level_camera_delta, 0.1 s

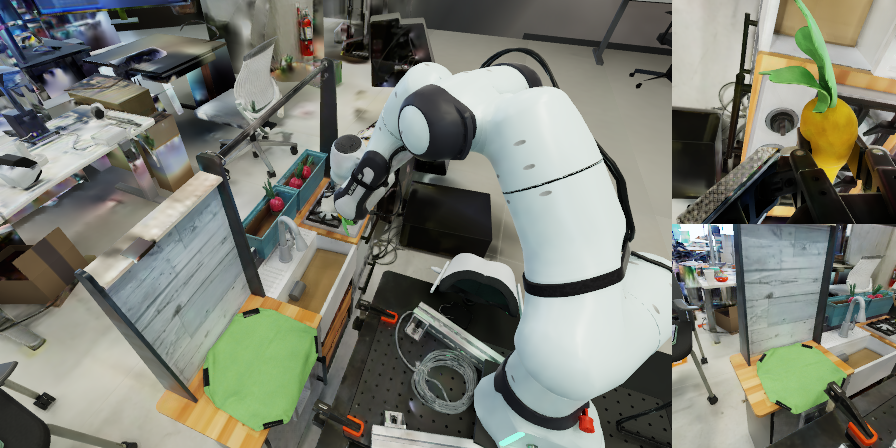R 26 750 852, -1 94 34, -99 -5 13, 27. Camera 911, 0 69 72, 100 0 0

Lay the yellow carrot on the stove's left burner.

R479517554500493501473
